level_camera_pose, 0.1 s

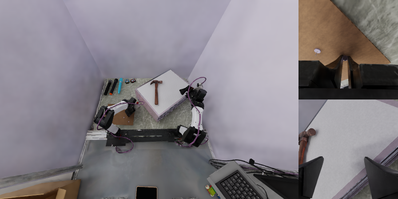R 357 725 520, -18 33 93, 85 52 -2, 87. L -195 957 357, 2 100 2, 68 0 -74, 10. Camera 977, 2 86 51, 100 -3 0
R589681380482533593585552498087 L451739339502600502568500426010

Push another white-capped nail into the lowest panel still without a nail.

R589681380482532593585552498087 L451736339502600502564500423003
